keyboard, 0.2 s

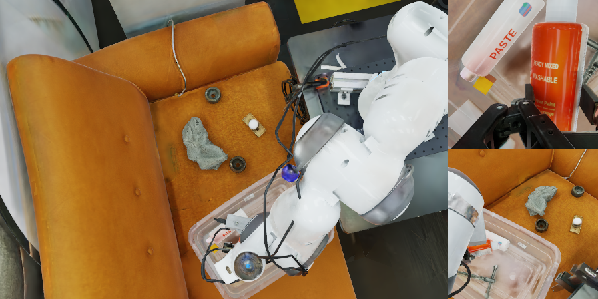R 70 1371 -31, 3 100 9, 98 -1 -22, 48. Camera 1499, 0 98 21, 100 0 0

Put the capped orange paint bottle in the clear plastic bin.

> d2 f25 s6 x39
